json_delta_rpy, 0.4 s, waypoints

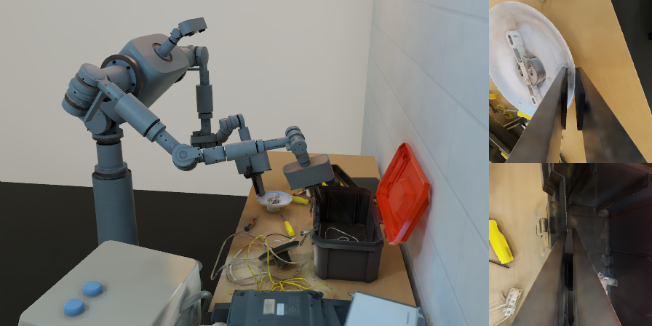R 687 -36 138, 24 41 -88, 93 17 33, 0. L 414 127 57, 32 -10 -94, -89 31 -33, 7. Camera 996 -1680 878, -32 88 -34, 94 34 0

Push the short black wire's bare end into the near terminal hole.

{"right": {"position": {"x": -4.9, "y": -1.2, "z": -0.1}, "rotation": {"roll": -0.2, "pitch": 0.4, "yaw": -0.5}}, "left": {"position": {"x": -0.1, "y": 0.1, "z": -0.1}, "grip": 0.00}}
